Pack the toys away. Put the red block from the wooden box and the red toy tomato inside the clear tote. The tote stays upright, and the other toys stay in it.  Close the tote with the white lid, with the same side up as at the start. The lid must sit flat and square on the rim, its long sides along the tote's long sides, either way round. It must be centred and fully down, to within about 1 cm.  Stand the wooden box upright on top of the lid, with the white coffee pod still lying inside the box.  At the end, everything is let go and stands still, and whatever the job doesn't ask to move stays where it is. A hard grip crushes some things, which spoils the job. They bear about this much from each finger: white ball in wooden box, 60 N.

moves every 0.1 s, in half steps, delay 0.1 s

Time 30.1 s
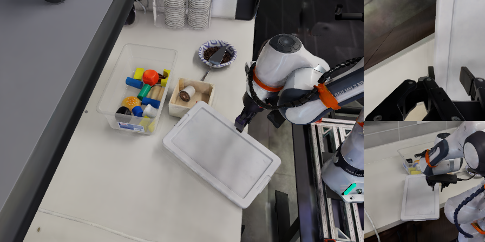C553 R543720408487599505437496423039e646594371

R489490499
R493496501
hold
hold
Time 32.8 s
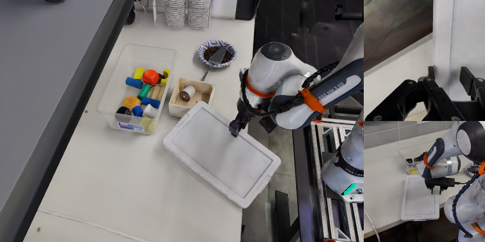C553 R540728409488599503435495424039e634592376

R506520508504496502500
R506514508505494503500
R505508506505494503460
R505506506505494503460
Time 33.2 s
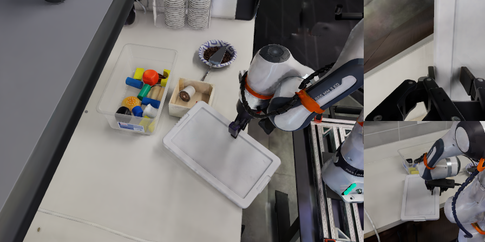C553 R540730409489599503435495424038e632591377

R505504506505496503462
R505504506505496503472
R507504505504496502479
R508504504503496500479
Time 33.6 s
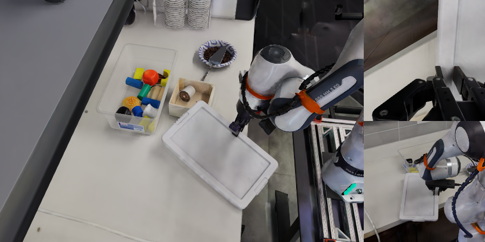C553 R540730410487599504435495424020e632591377

R507504502503498500479
R507502502
R507502502
R507502499
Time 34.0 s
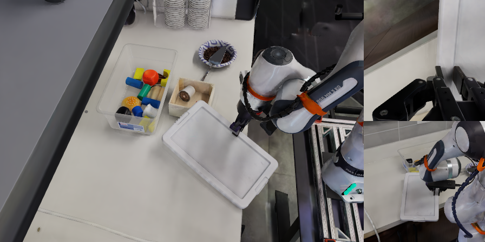C553 R540730410486599505437495423020e632591377

R506500501
R506500501
R504500499
hold
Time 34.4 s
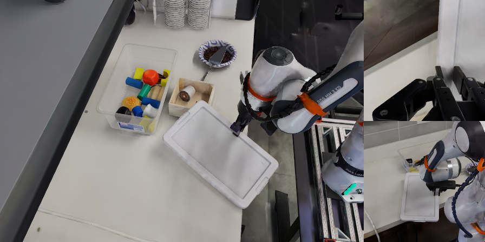C553 R541731410487599506437496423020e632591377

hold
hold
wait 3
R495472494496500498490
R491446489
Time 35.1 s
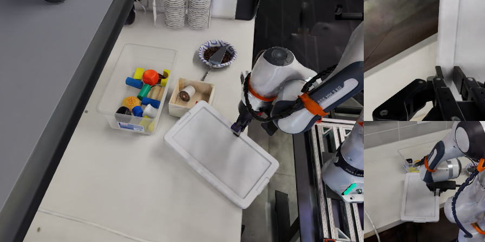C553 R541731410487599506437496423020e632591377

R472430468490500490490
R447418450483500485490
R428440432479500483490
R418468419475502481490
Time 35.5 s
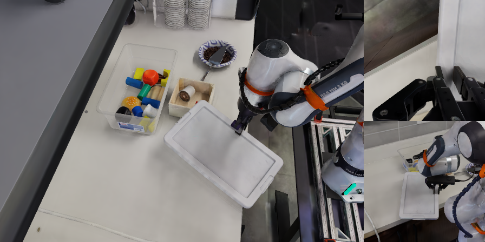C553 R541724407494600502437497422020e636592375

R427518427478502485490
R436554438480502488490
R449566451483502491490
R455566462486504496490
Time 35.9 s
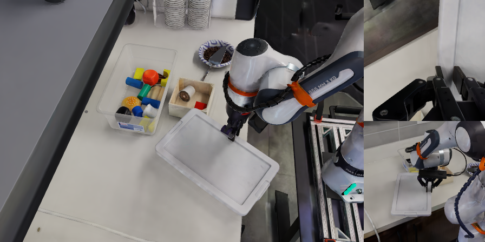C553 R536724400501600496438498422020e630591378

R455556469490504500490
R456546474492504503490
R460534475492504503490
R463526479494504505490
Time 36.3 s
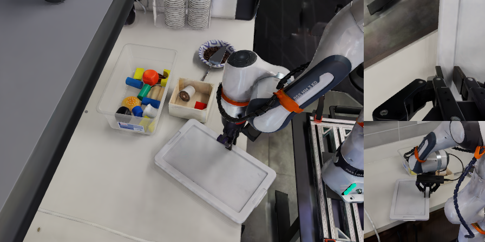C553 R534733398504600493438497422020e620591382

R464522480494504505490
R465518482495504504490
R466518483495504504490
R466520483495504504490
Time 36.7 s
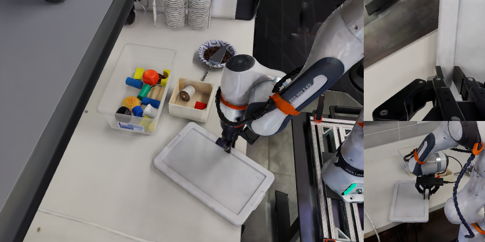C553 R534736397504600492437497422020e616592384

R466520483495504504490
R468516485495504504490
R468510485495504504490
R469506484497504505520
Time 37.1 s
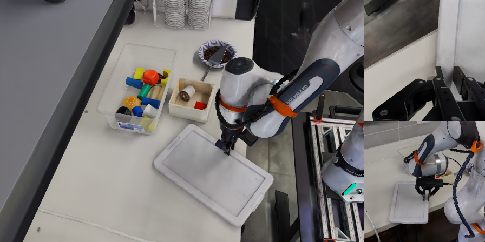C553 R533738397504600492437496422020e614592385

R470504485495504504520
R470504485495504504520
R472502484495504504513
R475504484497504502505
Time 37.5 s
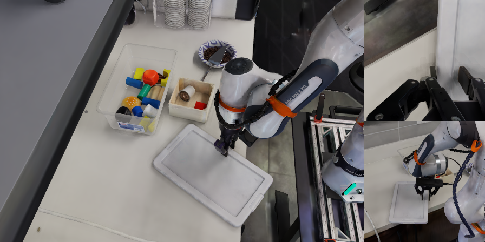C553 R532738397503600492437496422037e613592386

R483504488
R491504495
R496502498
hold
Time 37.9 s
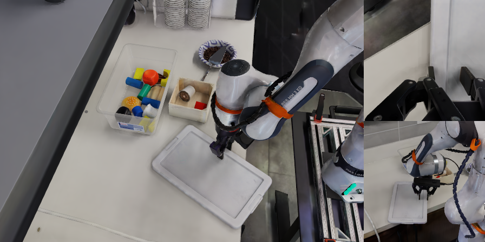C553 R530739395502600491436494423039e611593386

hold
R504498502
R504498502
R504498502
R504498502
R504498502
R504498502
R504498502
R504498502
R504498502
R504498502
R504498502
R504498502
R504498502
R503498500
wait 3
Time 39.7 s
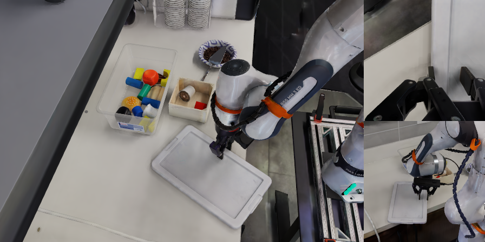C553 R530739395502600490436494424039e611593386

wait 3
R498476504
R496450511500496500500
R486430537501490502506
R474416561503484500506
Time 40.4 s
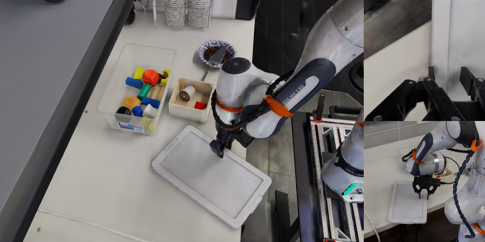C553 R529737396502600491436494423040e613592386

R466424580504480502505
R462440594504476499500
R464458593506476498500
R465470594505476496500
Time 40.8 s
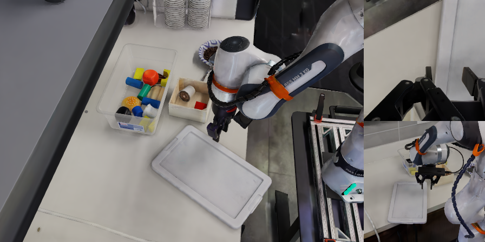C553 R525725405499600493442494419045e619591384

R462474594505476496500
R460480591503476495500
R456486596503476495500
R456492596503476495500
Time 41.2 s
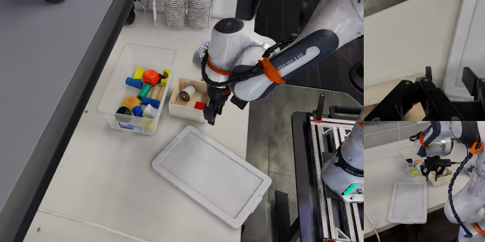C553 R521719417498600497451496413046e618592386

R458498592503478495500
R466504573501482494500
R468508563501484494500
R473512557501484494500
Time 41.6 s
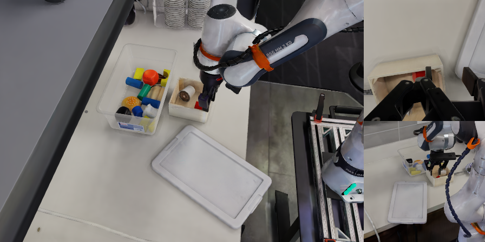C553 R517717428498600498458498409046e614592390

R475512553501486494500
R478514550501488494500
R480514546501488494500
R482512542502490493500
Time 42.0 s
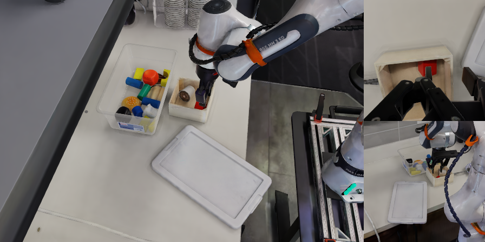C553 R514717433498600499462498407046e611593392

R485512540502490493500
R484512538501490494500
R484512538501490494500
R489514534501492494500
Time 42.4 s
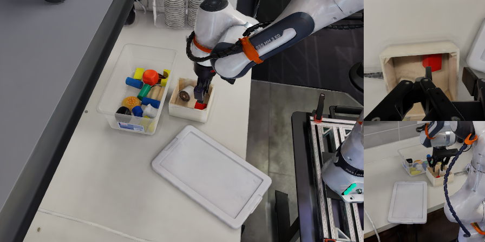C553 R513717435498600500465499406046e610593393

R491514530501494494500
R493514523499494493500
R493514521499496493500
R493512521501496494500
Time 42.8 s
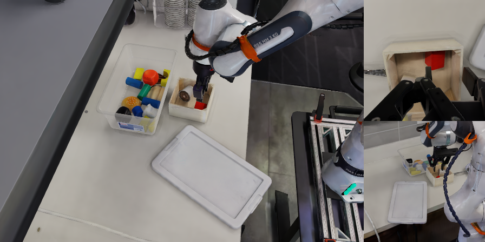C553 R512717437498600500466499406046e609594394

R494512518
R494510512
R497506505
hold
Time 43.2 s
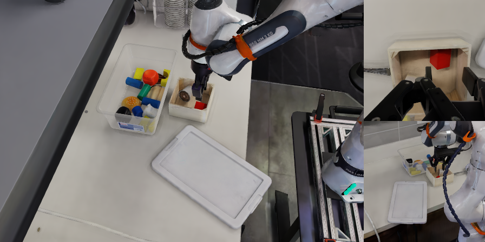C553 R512718440500600500467500406046e606595396

R499498496
R502496496
R502496496
R503496498
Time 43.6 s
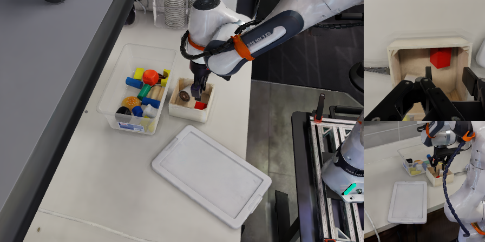C553 R511719440501600500468500405046e606595396

R504496499
R504496499
R504496499
R504496499
R503496498
R505498496
R505500496
R505500496
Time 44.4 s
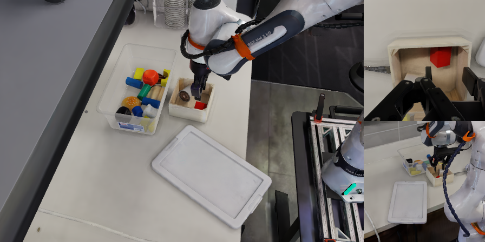C553 R511718440500600500468500405046e606595396

R505502496
R503502498
hold
hold
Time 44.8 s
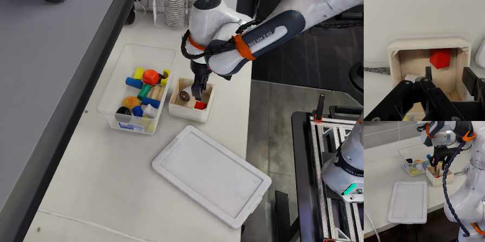C553 R511718439500600500468500405046e606595396

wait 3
R498528501
R498552501
R497556502
R494566505
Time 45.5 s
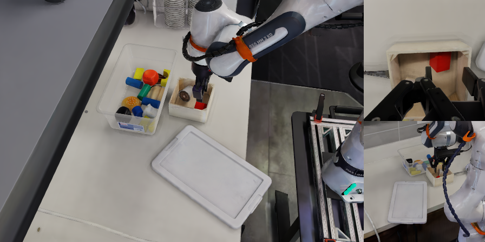C553 R513721439501600500467500405046e606595396

R489564506
R486562508
R487548510
R487542510
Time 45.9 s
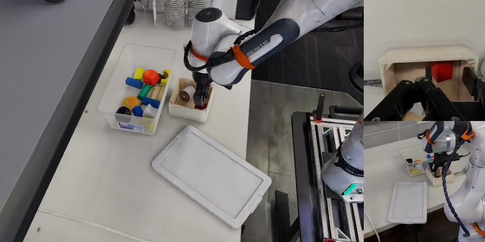C553 R513728438501600500467500405046e603596398

R487538510
R487536510
R490530510
R490530510
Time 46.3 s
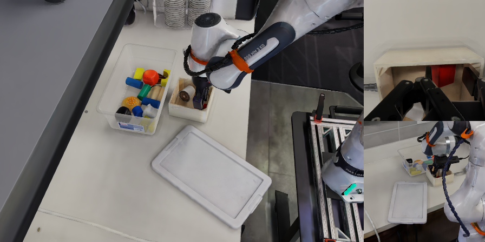C553 R513731438501600500467500405046e600597399

R490530510
R490532510
R490534510
R490528510501502502460
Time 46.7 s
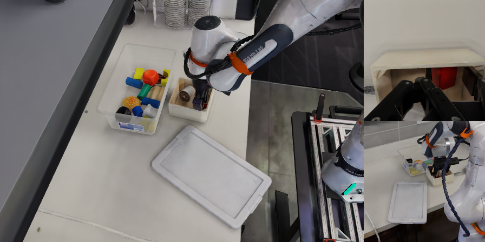C553 R513734438501600500467500405046e599598400

R490524510501502502460
R490518510501500502460
R492514512501500502466
R492514512501500502468
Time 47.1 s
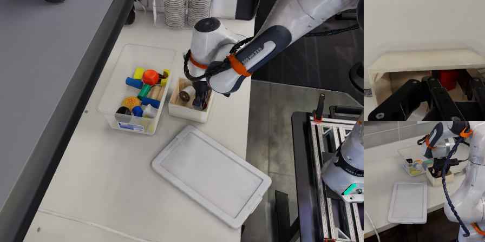C553 R513735438501600499467500406031e598598401

R492514512501500502468
R490514510500500500468
R493514508
R494514505
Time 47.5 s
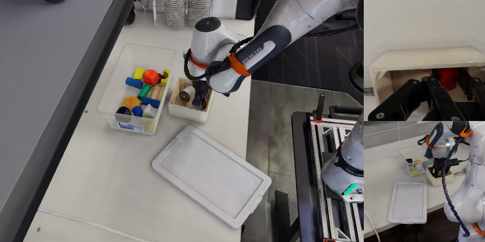C553 R512735439500600500467500406031e598598401

R494514505
R494514505
R494514505
R494514505
R495514504
R495514504
R495514504
R495514504
R495514504
R495514504
R495484504
R495454504
R495410504
R497366500
R493340501
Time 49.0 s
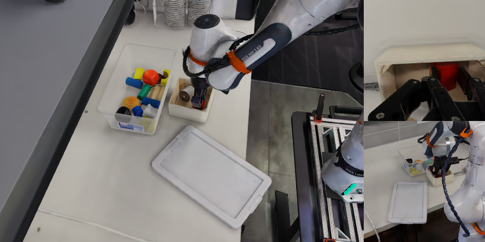C553 R511731440500600500466500406031e600598400

R488330497
R466362502497496500490
R444398503497494500490
R434434507494494499490
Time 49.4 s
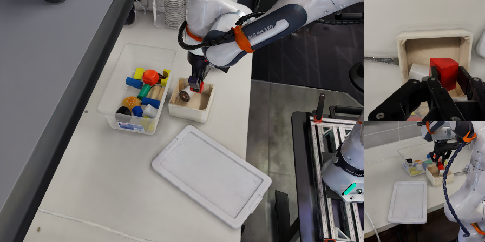C553 R508710443500600502466502406031e607595396

R420462512493492498490
R410476518493492495490
R399484521493490495490
R418490516493490495490
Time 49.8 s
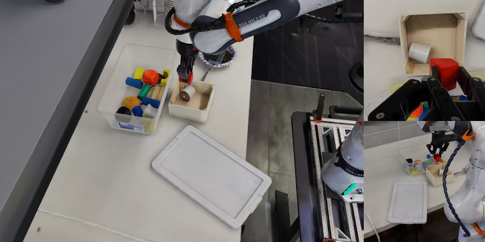C553 R498703445498600502467502405031e603596397

R416488520495490497490
R413484523496490495490
R405478524496488495490
R422480518496490495490
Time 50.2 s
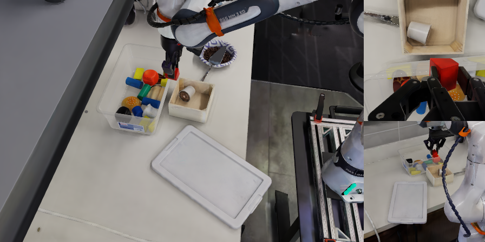C553 R487702449498600501469501405031e594600402

R417488517496490495490
R412494521496490495490
R402496524496488495490
R420498518498488497490
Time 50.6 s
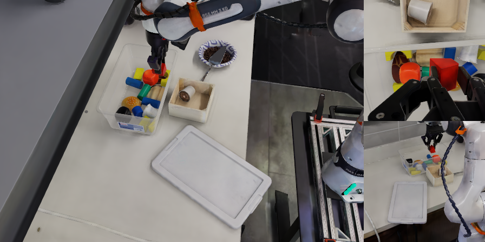C553 R477701452499600501471501404031e586606406

R418508519498488497490
R416518520498488497490
R406522523496488495490
R424516517496490495490
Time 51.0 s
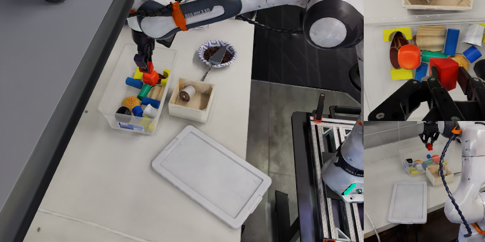C553 R466703456499600501474500403031e577614410

R428534516498490497490
R433550515499490496490
R436558515499490496490
R449574510499492496490
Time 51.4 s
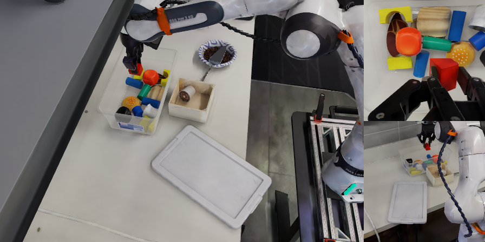C553 R457709459499600500476500403031e569625413

R462582504499492498490
R477580500499492498490
R482558499500494500490
R484544500500494500490
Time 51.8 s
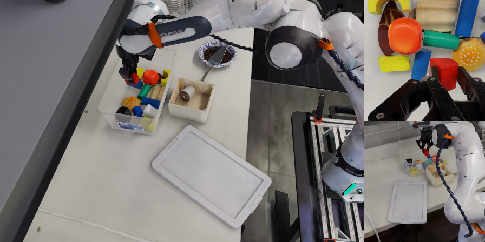C553 R453722460501600500477500403031e563634415

R486532498501494502490
R485526497501494502490
R488524497501494502490
R491520495500494500490
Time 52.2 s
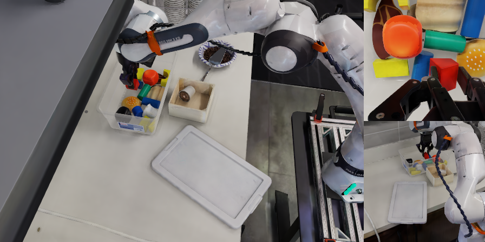C553 R452729460501600500477500403031e562637416

R492518496500494500490
R492516496500494500490
R492514496501494502490
R491514495501494502490
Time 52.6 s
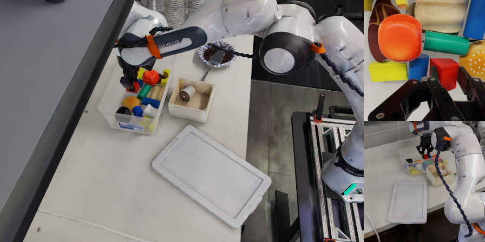C553 R452732460501600500477500403031e561639416

R491512495500494500490
R495508494500494500490
R493502495500494500490
R493498495500494500514
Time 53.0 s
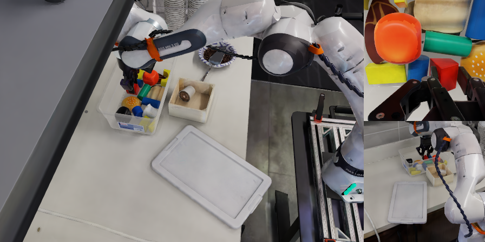C553 R452734460501600500477500403031e560640416

R493496495500494500512
R493496495500494500512
R493496495500494500507
R493496495
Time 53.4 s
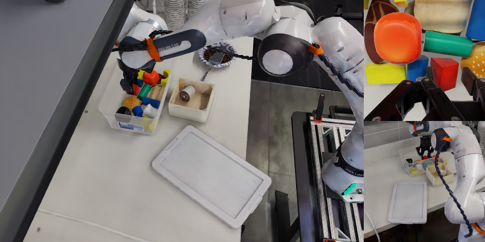C553 R452735460501600500478500403043e560640416

R495496497
R496498498
hold
hold
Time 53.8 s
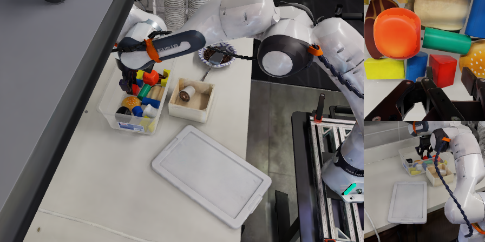C553 R451734460500600501480501402043e560640416

hold
R502500496
R502498496
R502498496
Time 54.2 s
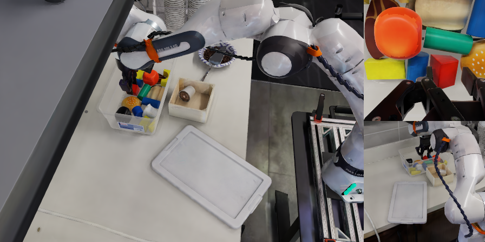C553 R451734460501600501480501402043e560641416

R502498496
hold
hold
hold
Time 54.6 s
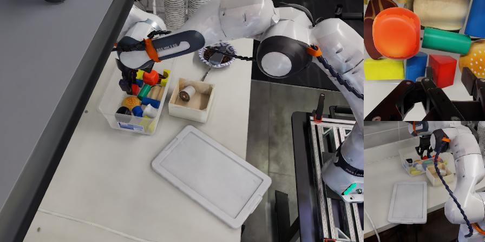C553 R451734460501600500479500402043e560640416

hold
R502466499
R502432499
R505390496
R509358493
R538366470500506500500
R563386450498510501500
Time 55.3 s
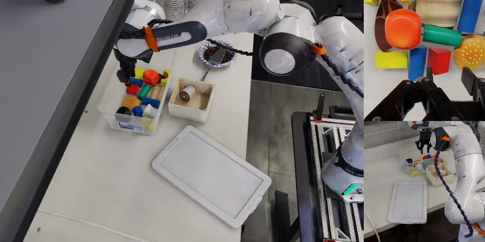C553 R451721460501600500479500402043e562636415

R586430435500512500500
R604466425499516498500
R610488423500518500500
R594498436500516500500
